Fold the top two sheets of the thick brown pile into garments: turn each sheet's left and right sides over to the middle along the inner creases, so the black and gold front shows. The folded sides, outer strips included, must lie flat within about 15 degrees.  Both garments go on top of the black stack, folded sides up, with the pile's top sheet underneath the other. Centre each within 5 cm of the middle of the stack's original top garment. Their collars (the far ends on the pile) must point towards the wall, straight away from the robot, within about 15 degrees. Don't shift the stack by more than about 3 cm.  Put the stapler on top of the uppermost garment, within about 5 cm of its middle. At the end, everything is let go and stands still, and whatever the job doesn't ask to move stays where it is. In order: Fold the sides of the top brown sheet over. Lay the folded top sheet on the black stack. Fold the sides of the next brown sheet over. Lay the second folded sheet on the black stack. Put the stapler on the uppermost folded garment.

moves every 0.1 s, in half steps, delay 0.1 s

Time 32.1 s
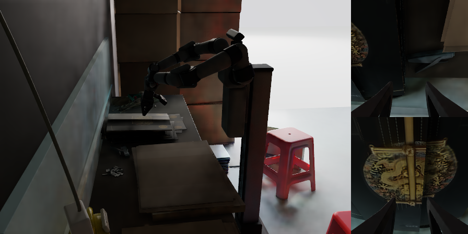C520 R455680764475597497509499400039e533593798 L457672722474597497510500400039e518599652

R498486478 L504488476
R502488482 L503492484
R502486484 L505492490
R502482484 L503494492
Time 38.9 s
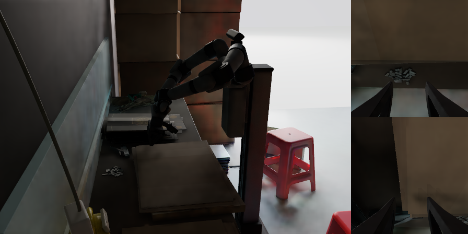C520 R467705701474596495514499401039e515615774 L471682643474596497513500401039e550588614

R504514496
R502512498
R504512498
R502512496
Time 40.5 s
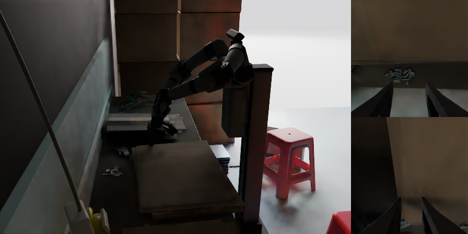C520 R467708700474596495515499401015e515617773 L471682643473596497513500401039e550588613

R499498506502500500494 L514518441
R500498504502500500494 L517520429
R500496502502500500494 L517522431
R500484500508500501494 L516520435
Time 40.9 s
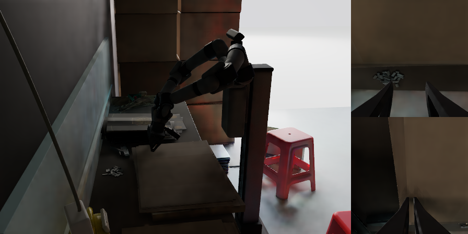C520 R467708700474596495515499401006e515617773 L473685631473596497513500401039e553588612

R500470498512500501494 L516520435
R498446500520500504494 L514518435
R498430500524498504494 L514518435
R494430518522496504494 L514518437500498500500
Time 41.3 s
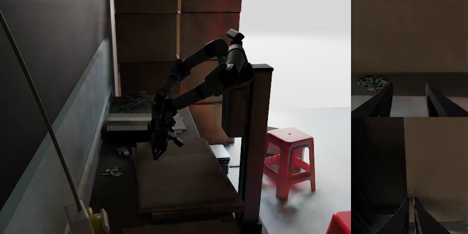C520 R467702703473596506513510401006e515613773 L477689618474597497513500401039e555590610

R490440537518498506494 L512516435
R490468561512500503494 L510516435
R489488575506502501494 L510516435
R489498573 L512516437
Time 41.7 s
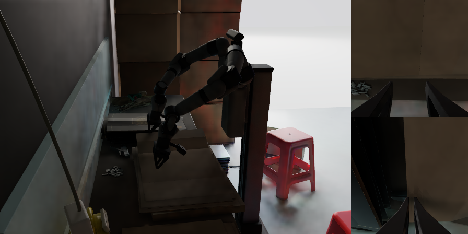C520 R466692710471594515515520403006e515605775 L480693605474597496513500401039e556591609

R490498565 L512518437
R492496543 L512518437
R496496526 L509516447
R497496508 L503512466502498502500
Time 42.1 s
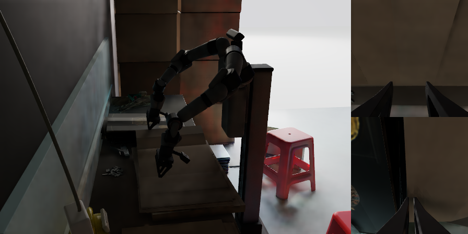C520 R465693721472594516513521403006e518602780 L483696593475597496514500401039e556594608

L498512478
L496516484
L498516484
L497514490
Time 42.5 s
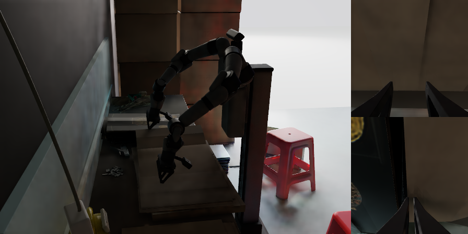C520 R464693722472594516513521403006e518602781 L485699585475597496515500401039e555597608

L493510493
L492506497
L492506499
L492508501
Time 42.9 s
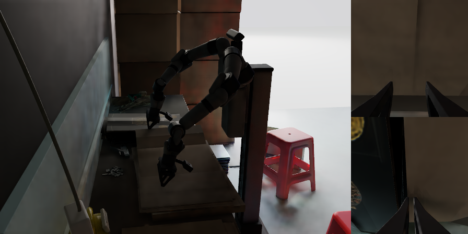C520 R464692722471594516514521403006e518602781 L486701583475597496515500401039e554599608

L492510497
L494510499e503516494
L492508499e505516494
L500506502
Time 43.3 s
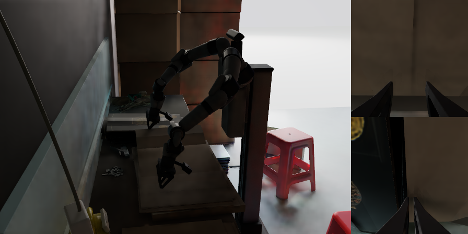C520 R464692722471594516514521403006e518602781 L484702582473596496515500401039e554601608

L506504499
hold
hold
hold
